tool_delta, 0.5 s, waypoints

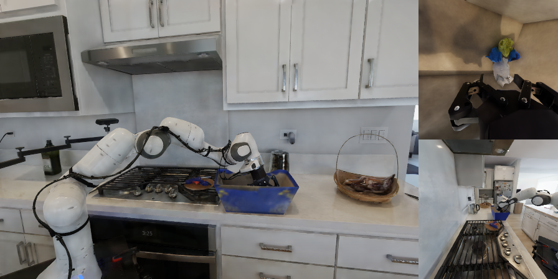R 274 461 922, 32 92 -20, 95 -32 6, 80. Camera 519, 0 17 99, 100 3 0

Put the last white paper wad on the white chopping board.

R501509533498502499501
